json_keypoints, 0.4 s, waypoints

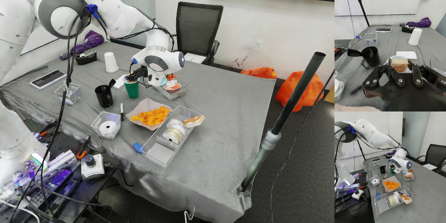R 583 -75 141, -1 88 -48, 100 -1 -3, 52. Camera -128 -672 717, 65 34 -68, 46 -89 0
{"arm": {"points": [583.9, -180.3, 198.2, 546.9, -74.7, 141.8, 619.3, -75.2, 139.7]}}

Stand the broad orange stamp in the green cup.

{"arm": {"points": [590.1, -178.6, 193.4, 573.8, -73.4, 135.8, 605.9, -73.7, 135.1]}}
